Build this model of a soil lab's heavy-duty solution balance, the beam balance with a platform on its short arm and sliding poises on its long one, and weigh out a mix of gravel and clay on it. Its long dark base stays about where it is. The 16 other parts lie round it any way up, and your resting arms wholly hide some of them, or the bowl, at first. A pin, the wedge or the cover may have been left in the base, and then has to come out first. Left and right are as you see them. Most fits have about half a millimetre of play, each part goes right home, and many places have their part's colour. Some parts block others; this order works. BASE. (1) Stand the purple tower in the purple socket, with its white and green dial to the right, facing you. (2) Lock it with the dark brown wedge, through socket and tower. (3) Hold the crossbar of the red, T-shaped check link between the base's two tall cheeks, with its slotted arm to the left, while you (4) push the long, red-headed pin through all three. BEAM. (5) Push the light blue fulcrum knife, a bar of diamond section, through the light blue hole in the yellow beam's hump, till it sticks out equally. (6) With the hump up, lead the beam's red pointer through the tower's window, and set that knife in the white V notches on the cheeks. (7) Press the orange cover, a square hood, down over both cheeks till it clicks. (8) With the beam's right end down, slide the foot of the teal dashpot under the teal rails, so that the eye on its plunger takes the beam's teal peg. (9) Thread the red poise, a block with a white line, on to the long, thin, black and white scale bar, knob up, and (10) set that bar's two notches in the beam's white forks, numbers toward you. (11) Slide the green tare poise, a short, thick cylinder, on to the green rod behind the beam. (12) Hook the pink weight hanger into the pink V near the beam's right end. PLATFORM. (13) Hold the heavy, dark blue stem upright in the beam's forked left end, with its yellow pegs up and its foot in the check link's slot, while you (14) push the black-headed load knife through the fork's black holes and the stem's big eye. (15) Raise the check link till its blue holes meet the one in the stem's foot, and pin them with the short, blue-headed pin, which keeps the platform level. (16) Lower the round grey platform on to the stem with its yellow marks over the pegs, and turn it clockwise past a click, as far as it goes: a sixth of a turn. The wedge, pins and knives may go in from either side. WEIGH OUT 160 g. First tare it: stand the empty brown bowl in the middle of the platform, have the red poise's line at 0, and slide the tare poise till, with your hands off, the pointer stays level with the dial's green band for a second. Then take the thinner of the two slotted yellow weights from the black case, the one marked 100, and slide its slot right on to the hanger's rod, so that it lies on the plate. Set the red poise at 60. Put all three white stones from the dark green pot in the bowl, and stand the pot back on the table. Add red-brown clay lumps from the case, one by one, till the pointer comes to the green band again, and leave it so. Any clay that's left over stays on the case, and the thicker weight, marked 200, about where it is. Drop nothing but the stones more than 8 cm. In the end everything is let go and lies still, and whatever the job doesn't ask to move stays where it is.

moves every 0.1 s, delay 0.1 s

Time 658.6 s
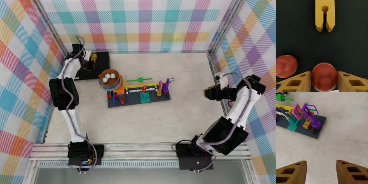C561 R588684355446564554582526552036 L417716422504586551600500493031

L527440465499503500490
L529431462501503500490
L529430461501503500490
L528433458
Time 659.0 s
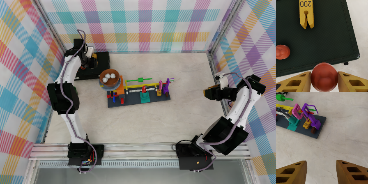C561 R588684355446564554582526552036 L426700414506586551599499489031

L528438456498502500490
L529444453497502500490
L530448450496503501490
L528460449496502501490
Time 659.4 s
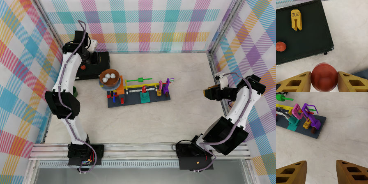C561 R588684355446564554582526552036 L437680405509585553599499485031

L526471450496502501490
L515484460496500501490
L510491468
L508495473498499501490
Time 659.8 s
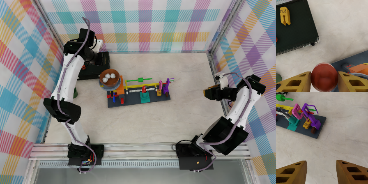C561 R588684355446564554582526552036 L447671394511585551598499480031

L510497473
L512498472499501501490
L511499473
L510500475
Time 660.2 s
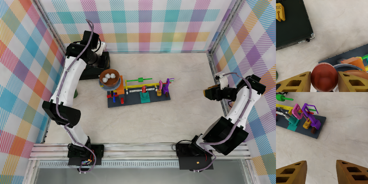C561 R588684355446564554582526552036 L452670389512586550598499479031

L510500476499500501490
L511500476
L513500474500501501490
L514501471
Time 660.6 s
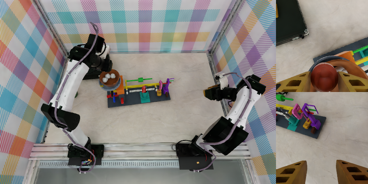C561 R588684355446564554582526552036 L457670383513586549597499477031

L514501472500501501490
L513501474
L505501482
L501506486
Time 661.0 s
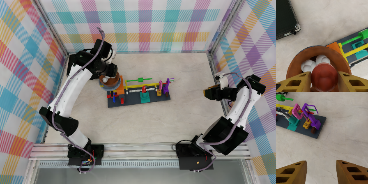C561 R588684355446564554582526552036 L464670376514586549596499474031

L499510489
L499513490501499501490
L500510495
L498504499504499499490
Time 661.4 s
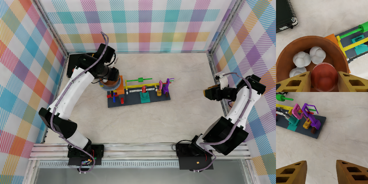C561 R588684355446564554582526552036 L465674372512588546597500474031

L498502501505499499490
L498502501505499499490
L498503500504499499490
L498503500504499499490
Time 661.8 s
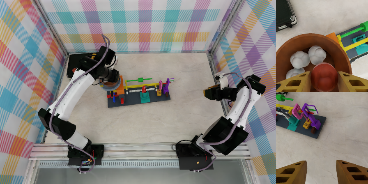C561 R588684355446564554582526552036 L465677372513588546597499475031

L498504500504500499490
L498504500504500499490
L498501500504500499490
L498498500504500499490
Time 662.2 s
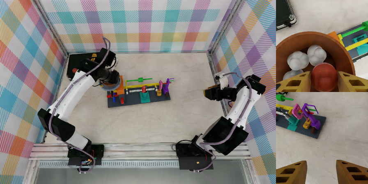C561 R588684355446564554582526552036 L465679372513588546597499475031

L498497500503500500490
L498498499
L497498499
L497498499
L497498499
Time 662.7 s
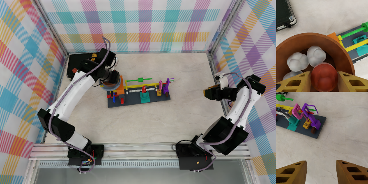C561 R588684355446564554582526552036 L465679372513587547597499475031

L498498499
hold
hold
hold
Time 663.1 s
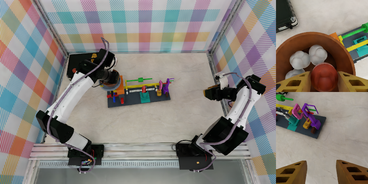C561 R588684355446564554582526552036 L465678372513586549597500475031

hold
hold
L500501500500500500514
L500501500500500500507
L500495500500500500506
